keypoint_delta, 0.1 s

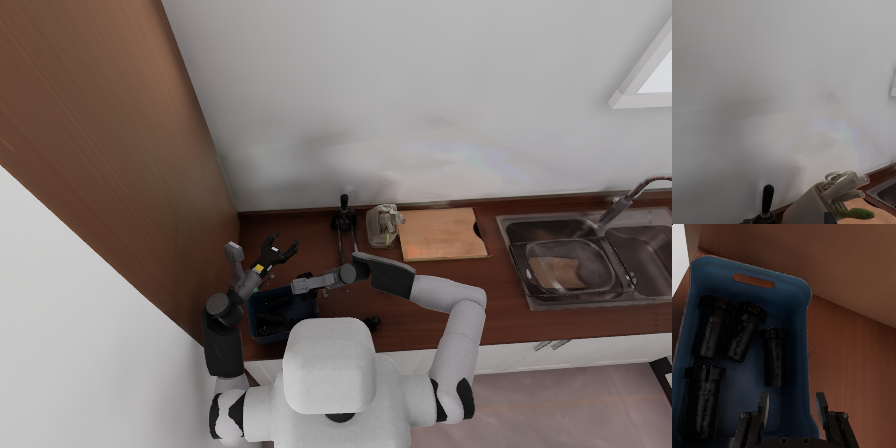R -129 1135 514, -71 70 11, -22 -36 91, 46. L -152 910 570, 55 1 84, 82 -18 -54, 70. Camera 1281, 0 82 57, 100 0 0

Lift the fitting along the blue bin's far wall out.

R476521487510507514510506503 L500500500504499498496501503
